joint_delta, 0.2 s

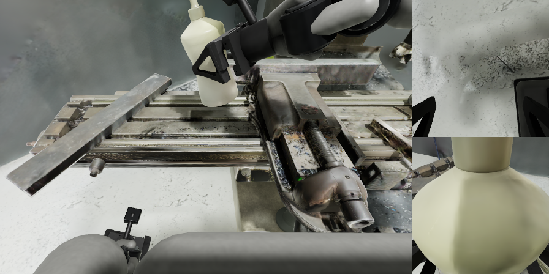R joints -87 56 -72 -125 91 23 1, 450 54 176, 44 73 -52, 85 -52 -1, 81. L joints 52 31 13 -132 2 47 -3, 279 308 -360, 47 16 -87, -9 -97 -23, 89. Torso joints 700. Base. Camera 63 61 362, 69 0 -72, 0 -100 1

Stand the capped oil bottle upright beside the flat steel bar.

R548415477520441408513460 B500500500
